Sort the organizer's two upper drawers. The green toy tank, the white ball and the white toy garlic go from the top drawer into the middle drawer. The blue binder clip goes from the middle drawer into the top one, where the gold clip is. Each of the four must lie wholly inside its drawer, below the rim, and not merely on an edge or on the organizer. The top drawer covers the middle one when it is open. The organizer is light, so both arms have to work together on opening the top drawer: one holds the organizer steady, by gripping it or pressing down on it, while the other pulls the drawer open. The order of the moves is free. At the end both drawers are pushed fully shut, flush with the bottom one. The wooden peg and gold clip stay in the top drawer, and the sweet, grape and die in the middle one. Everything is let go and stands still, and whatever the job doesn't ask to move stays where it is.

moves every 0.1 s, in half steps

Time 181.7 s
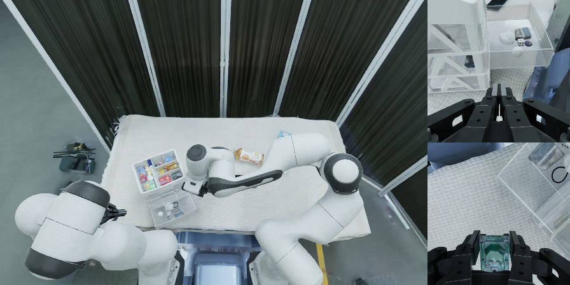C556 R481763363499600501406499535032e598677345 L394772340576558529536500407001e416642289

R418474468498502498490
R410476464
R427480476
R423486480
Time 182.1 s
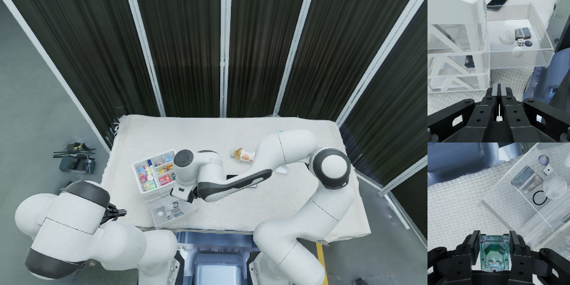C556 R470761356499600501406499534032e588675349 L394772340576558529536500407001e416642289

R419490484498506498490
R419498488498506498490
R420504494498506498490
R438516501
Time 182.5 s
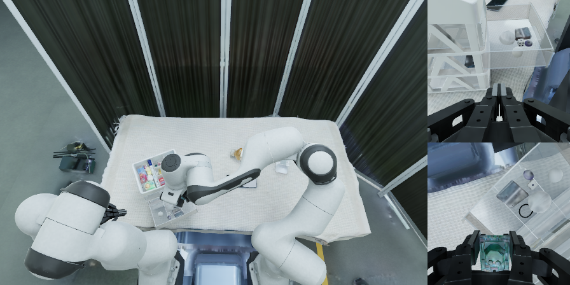C556 R461762352501600501406501533032e579674352 L394772340576558529536500407001e416642289

R456528506498506500490
R473540511498506502490
R481552515498506504490
R483566515500506504490
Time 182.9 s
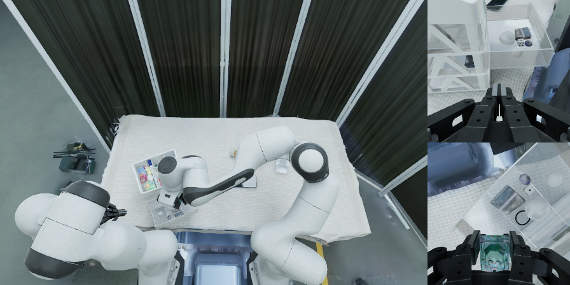C556 R459768352502600500406502534032e574674354 L394772340576558529536500407001e416642289

R483574513
R482572507
R482564503
R480552501
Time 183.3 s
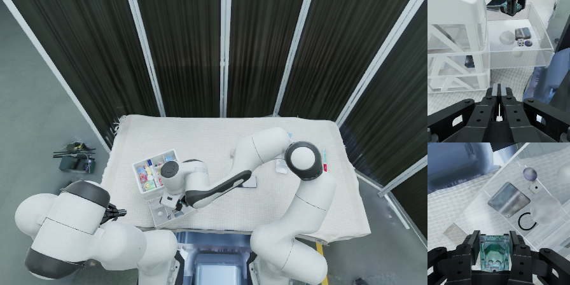C556 R460779353502600500406502535032e571676355 L394772340576558529536500407001e416642289

R480542501
R480534501
R480530501
R480522501
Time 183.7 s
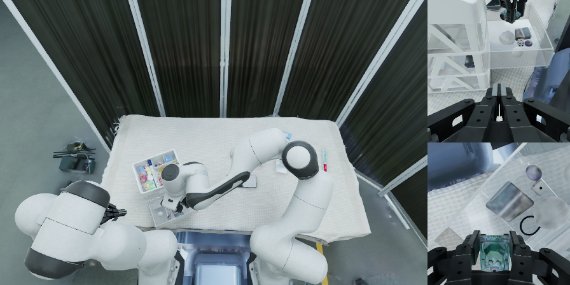C556 R460783353503600500406502535032e570677356 L394772340576558529536500407001e416642289

R480522501
R478522499
R478524499
R478526499
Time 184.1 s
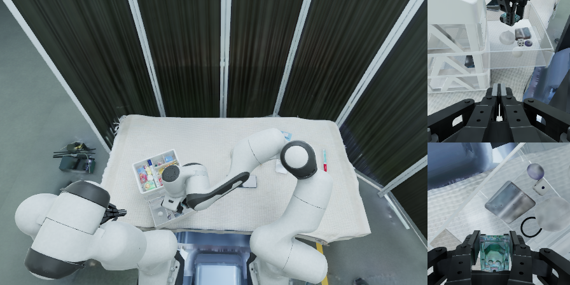C556 R460785353503600501406502535032e569677357 L394772340576558529536500407001e416642289

R478522499
R478516499
R478510499500502506490
R478508499500502506490
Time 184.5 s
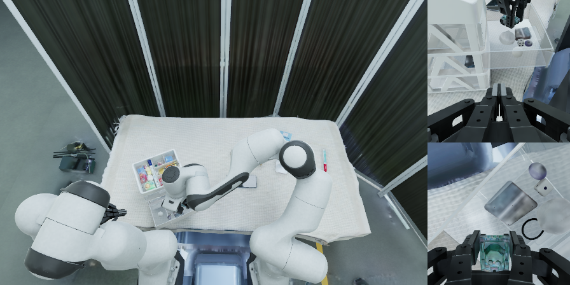C556 R460787353503600501406502535032e568677357 L394772340576558529536500407001e416642289

R478508499498502506490
R482508497
R486506497
R488504501
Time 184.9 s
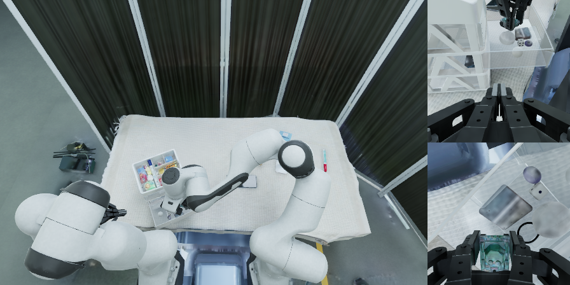C556 R458788353501600501406500535032e567679358 L394772340576558529536500407001e416642289

R492502502
R496500504
hold
hold
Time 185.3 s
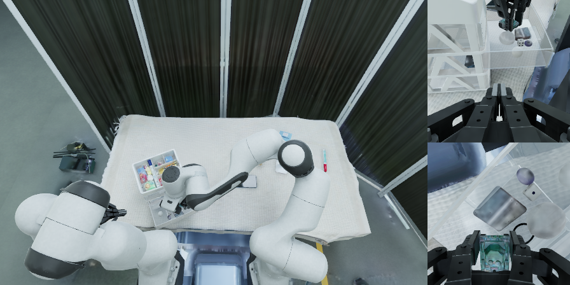C556 R457788353499600500407500536032e568680359 L394772340576558529536500407001e416642289

R504500500
R504500500
R504500500
R504500500
R504500500
R504500500
R504500500
R504500502
R504500502502500498514
R504500502502500498513
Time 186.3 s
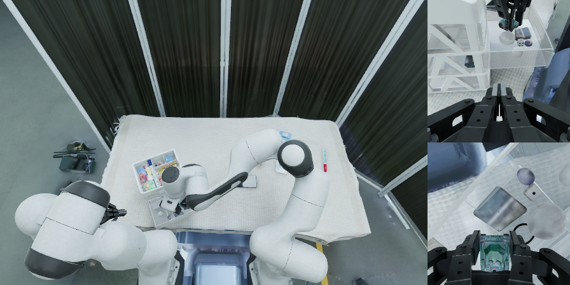C556 R457788353500600500407500536034e567680359 L394772340576558529536500407001e416642289

R504500502502500498513
R502498502502500500509
hold
hold
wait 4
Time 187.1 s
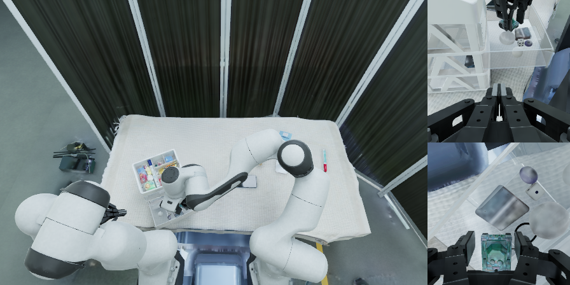C556 R457788353501600500407501536045e567680359 L394772340576558529536500407001e416642289

hold
R500478500
R502460500
R504432500
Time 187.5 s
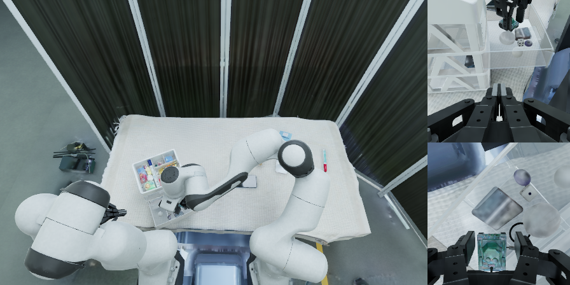C556 R455785353499600501406498535045e568680358 L394772340576558529536500407001e416642289

R510412500
R516412497498502494500
R522412497496500494500 L523510481500510496499
R526416497496498494500 L544522462500522492499
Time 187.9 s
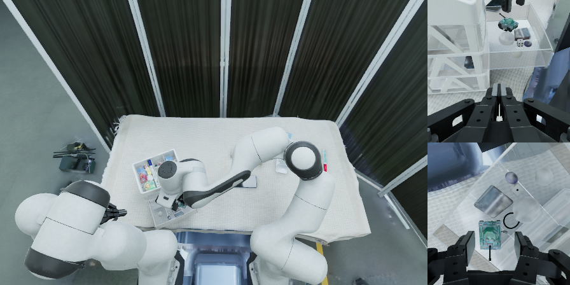C556 R455772353498600503407497536045e571676355 L395772340577557529535501406001e416642290

R526428497494498494500 L552528453500526492499
R542432492494498494540 L561538441498532490499
R558436489494498494540 L567542433496536490499
R561446487494498494540 L561538437496536492499
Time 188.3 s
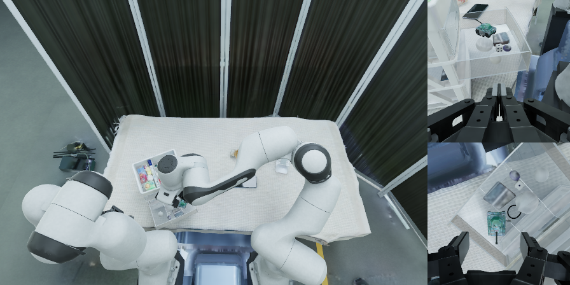C556 R458761353499600503407498536063e577673352 L404776333583553520522501403001e415643298

R582458490494498496528 L563538435496538492499
R596470495492498496516 L567538435496540492499
R594480495492498496500 L561532439496536492499
R587480516490498498500 L565532441496538490499
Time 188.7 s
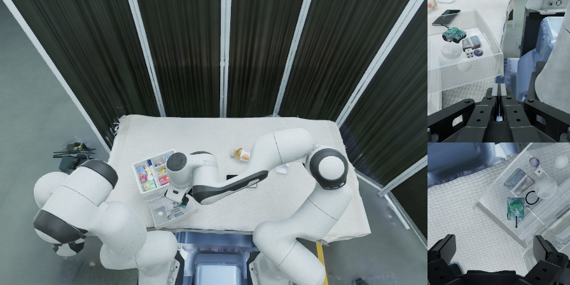C556 R469757355501600506407499537085e586671347 L413781325587549506507501400001e414644308

R576478534488498501500 L565532443498538490499
R562476539486498503500 L561530447498536492499
R558472547486496505500 L560526459496526494499
R559470553486496505500 L557522473496518498499
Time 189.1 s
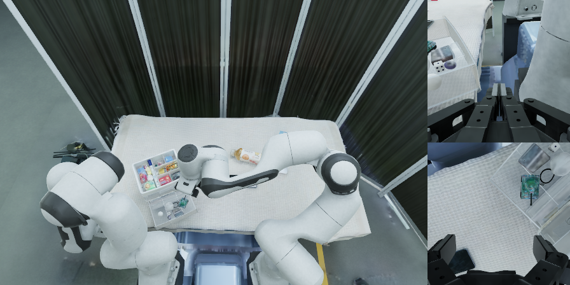C556 R479755363502600506407500537085e595672343 L422784319589544493493500400001e414646316

R555468555488496505500 L551518485498510502499
R563466553488498505500 L548516500500506504499
R570466549490498504500 L547514510
R578464544490496504500 L547512518
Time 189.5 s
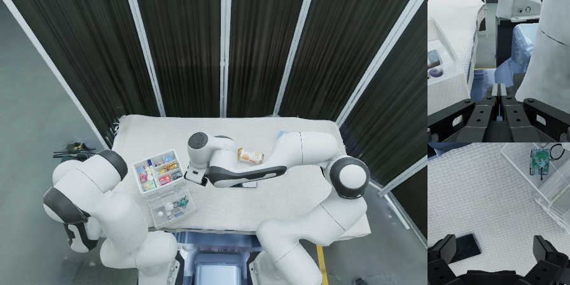C556 R486753371502600505407501537085e601675341 L427786317589544490490498401001e415647318

R559472527490496504500 L535508516
R539478512490496504500 L519504529
R516486497490496504500 L506502542504500506499
R506488492492496504500 L497502556504496506499
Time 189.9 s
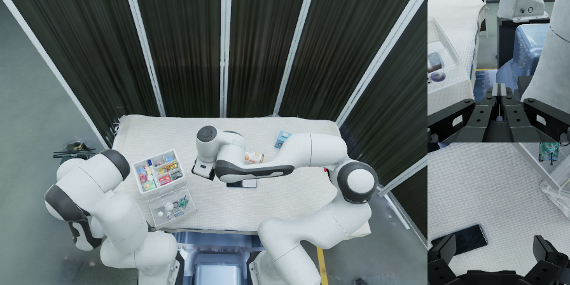C556 R493750376502600504407500537085e606677338 L431787320589544490490499401001e416647319

R504490490492496504500 L487500565502494508499
R504490490492496504500 L476500579501480512499
R504492492492496504500 L468498590497468514499
R502494492492498504500 L465496600497458516499
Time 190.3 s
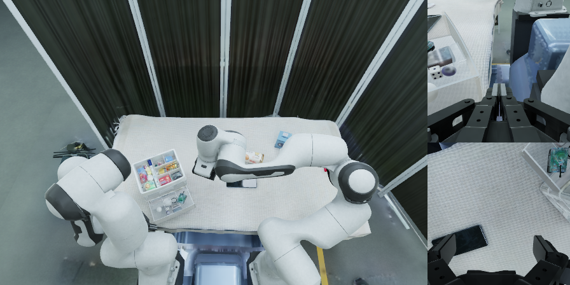C556 R494750376502600503407500536085e607678338 L428787327588547497497500400001e417647319

R502496496494500502500 L463494602497454518499
R500496498 L474488581499464514499
L478482577501464512499
L482480573500466510499
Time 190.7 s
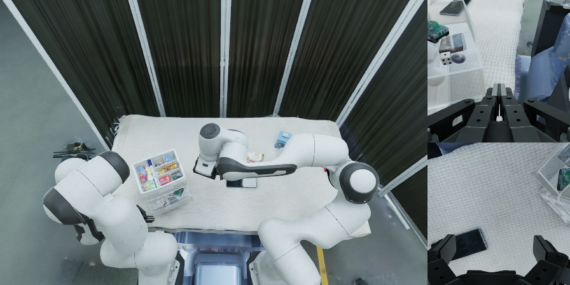C556 R494749375499600500407499536085e609681339 L422789339584553512516498401001e417646316

L483480571500466510499
L489480559500472508499
L494480550502474506499
L500482544502478504499
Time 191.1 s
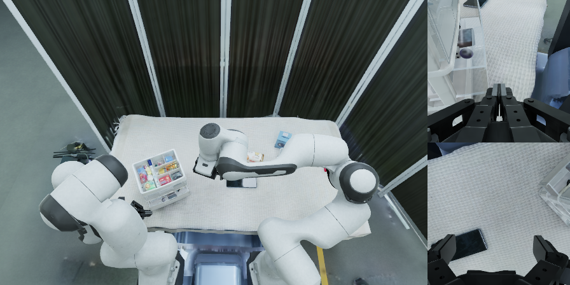C556 R494749375499600500407500536085e609681339 L419789345579557522527498404001e417645312

L502482540502480504499
L504482536502482502499
L504482536500482502499
L504484536500482502499
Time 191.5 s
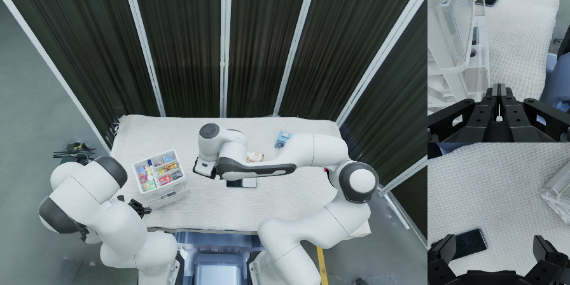C556 R494749375500600500407500536085e608681339 L418789348577558527533499406001e417644311

L504484538500482502499
L506484532502486500499
L509484526502488500499
L511484519500492500499
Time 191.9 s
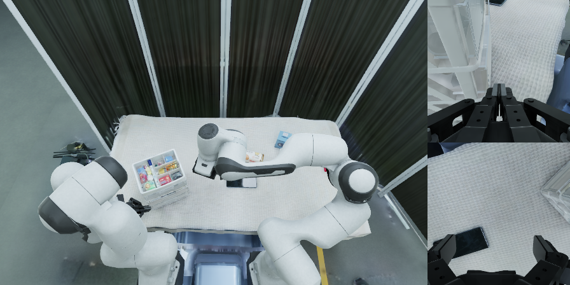C556 R494749375501600501407501536085e608679339 L417789351576558530537499407001e417644311

L511484517500494500499
L513484517500494500499
L513484517500494500499
L511484515
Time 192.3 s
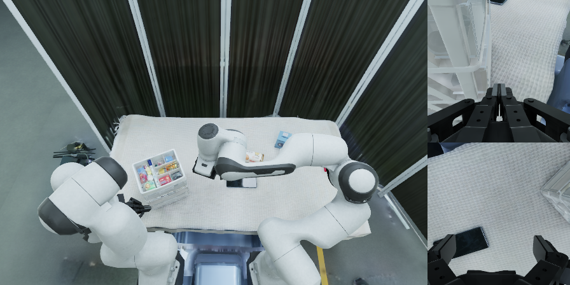C556 R494749375501600501407501536085e608679339 L417789351575558530539498408001e417644310

L511482515
L507484514
L502488510
L500494504
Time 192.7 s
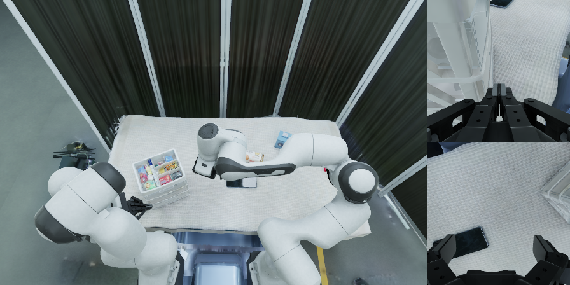C556 R494749375501600501407501536085e608679339 L419787353575558532540499408001e417643306

L498496502
hold
L496500498
L496500498
L496500498
L496500498
L496500498
L496500498
L496500498
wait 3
L489500485500508500499
L480498469500514500499
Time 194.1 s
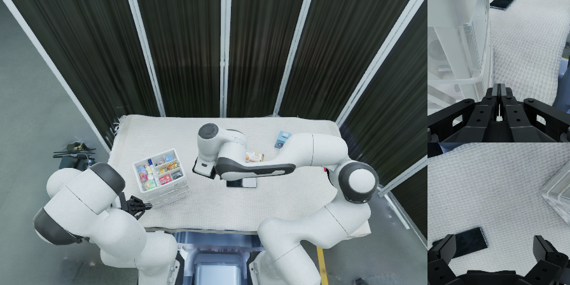C556 R494749375501600501407501536085e608679339 L418786353575558532540500408001e417643305

L458496454500516500499
L437494445500514500499
L440498451500510500499
L432484453498502500540
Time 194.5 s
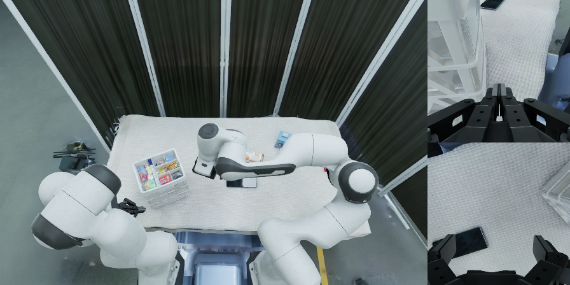C556 R494749375501600501407501536085e608679339 L412783348577557528534500406001e416643303

L430470453498500500540
L426442462496492500540
L425414478498482500540
L450422496502482500540
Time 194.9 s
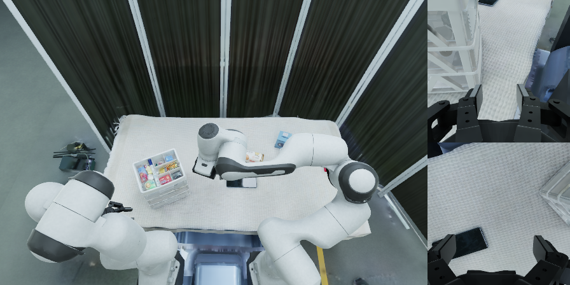C556 R494749375501600501407500536085e608680339 L399777340576559527535496407046e415642295

L476440509508486500540
L499466512508492500532
L510488506504496500519
L516500501500500500506
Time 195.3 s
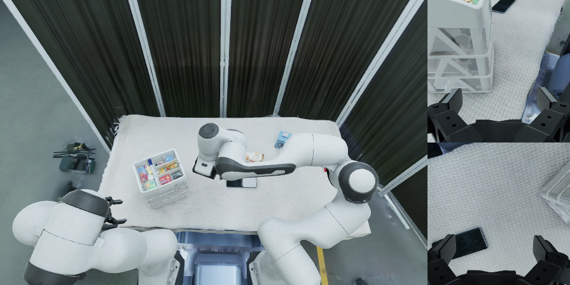C556 R494749375500600500407500536085e608680339 L396770342575558533540500408085e417642283

L516506497
L514506499
L508504502
hold
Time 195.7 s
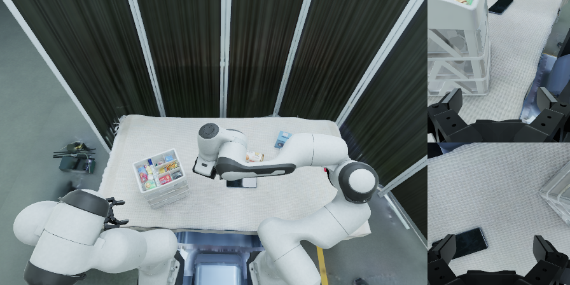C556 R494749375500600500407500536085e608680339 L398771341576557531539498408085e417642283

hold
L496498502
hold
hold
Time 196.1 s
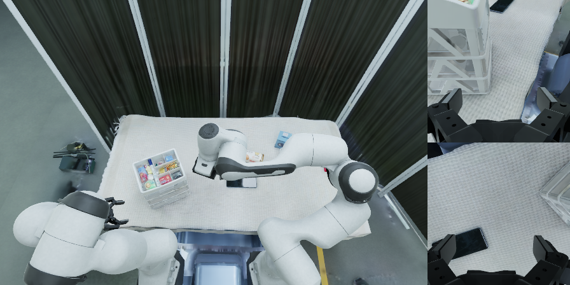C556 R494749375501600500407500536085e608680339 L398771341575558532540499408085e417642282

hold
hold
hold
hold
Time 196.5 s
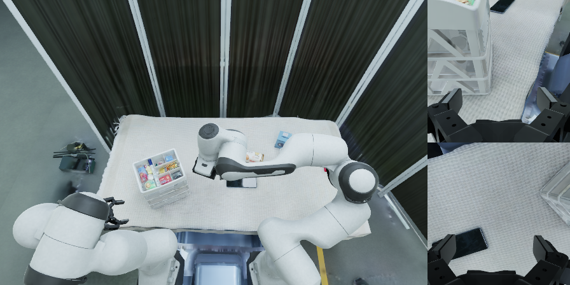C556 R494749375501600500407500536085e608680339 L398771341575558533540500408085e418642281

hold
hold
hold
hold
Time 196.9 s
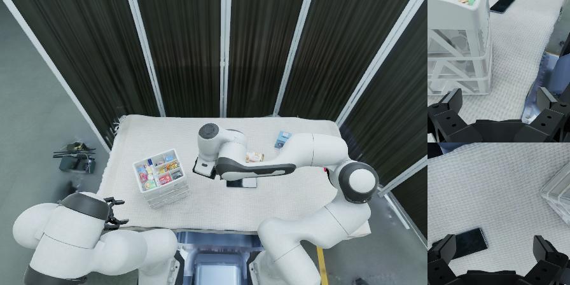C556 R494749375501600500407500536085e608680339 L398771341575558533540500408085e418642281

hold
hold
hold
hold
